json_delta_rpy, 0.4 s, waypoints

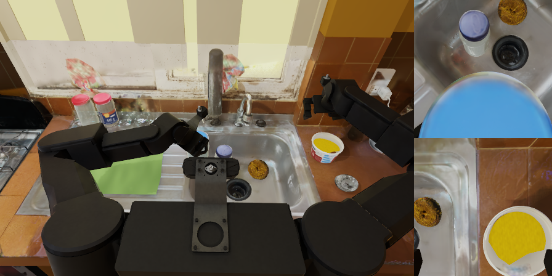R 532 -386 337, 38 -2 -92, -2 -100 1, 99. L 414 43 305, 41 -39 -82, -70 -72 0, 70. Camera -185 6 907, 72 1 -69, 1 -100 1

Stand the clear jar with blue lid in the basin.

{"right": {"position": {"x": 0.2, "y": 0.2, "z": 0.2}, "grip": 1.00}, "left": {"position": {"x": -35.9, "y": -142.0, "z": -13.8}, "rotation": {"roll": -0.4, "pitch": 0.7, "yaw": -25.8}, "grip": 0.58}}
